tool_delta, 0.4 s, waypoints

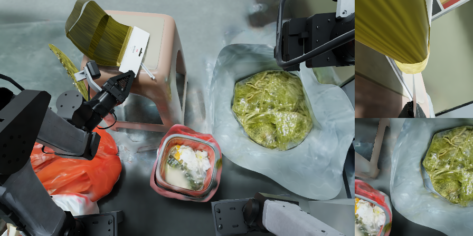R 214 300 224, -5 88 47, 100 0 10, 94. L -135 529 312, 58 7 81, 46 -85 -25, 1. Camera 1011, 0 95 33, 100 1 0

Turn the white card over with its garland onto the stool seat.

R500500500500500500500 L499497500501499498499
